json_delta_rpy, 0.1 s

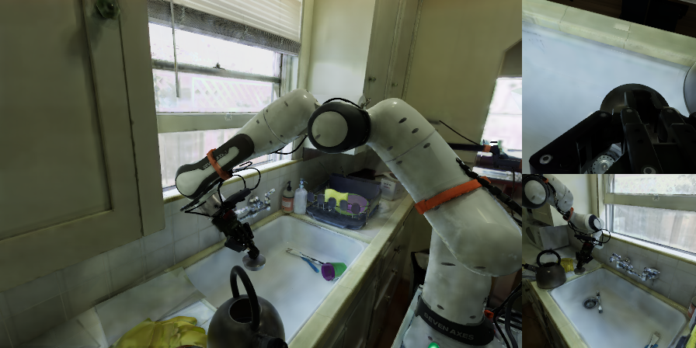R 484 113 148, -70 -26 -66, -35 94 0, 16. Camera 13 621 609, 64 -72 -28, -74 -67 3

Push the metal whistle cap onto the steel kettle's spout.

{"arm": {"position": {"x": -9.7, "y": 8.1, "z": 2.1}, "rotation": {"roll": -0.1, "pitch": 0.1, "yaw": -7.0}, "grip": 0.00}}
